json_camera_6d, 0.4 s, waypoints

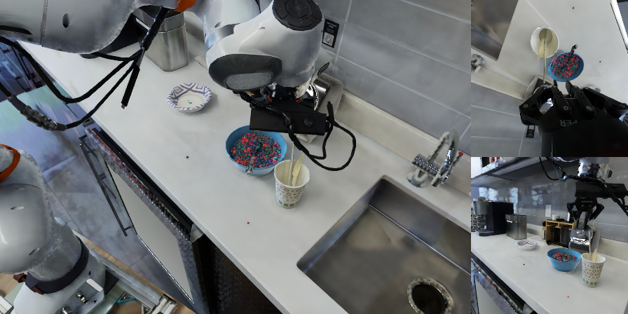R 101 -85 767, 6 33 94, -99 -9 9, 28. Camera 741, 0 -67 -74
{"arm": {"position": [0.101, -0.085, 0.767], "rotation": [-0.116, 0.938, -0.326, -0.992, -0.091, 0.092], "gripper": 0.028}}

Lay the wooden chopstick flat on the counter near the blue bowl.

{"arm": {"position": [0.136, -0.069, 0.767], "rotation": [-0.130, 0.946, -0.296, -0.990, -0.104, 0.100], "gripper": 0.028}}
